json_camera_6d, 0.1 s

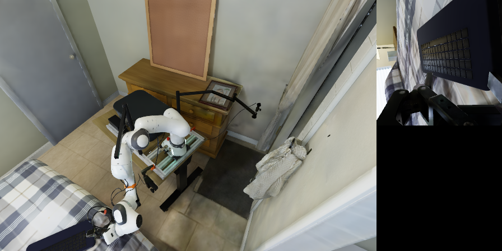R -575 656 1059, -90 39 20, 41 58 71, 75. Camera 1281, 0 -68 -73
{"arm": {"position": [-0.575, 0.656, 1.059], "rotation": [-0.161, -0.718, 0.677, 0.410, 0.575, 0.708], "gripper": 0.075}}

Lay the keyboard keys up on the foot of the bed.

{"arm": {"position": [-0.574, 0.657, 1.064], "rotation": [-0.158, -0.719, 0.677, 0.416, 0.573, 0.706], "gripper": 0.075}}
